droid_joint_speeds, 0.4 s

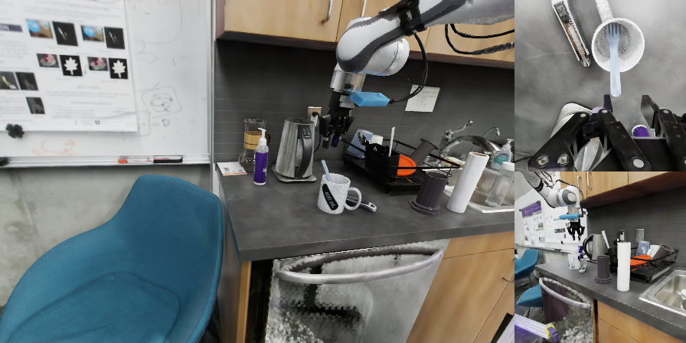R joints -3 5 -2 -111 3 121 -8, 598 -51 207, 7 2 -100, -2 100 2, 41. Camera 109 584 408, 75 -55 -38, -57 -82 7

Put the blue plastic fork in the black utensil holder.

[-0.02, 0.00, 0.01, 0.00, 0.02, 0.01, -0.01, 0.54]
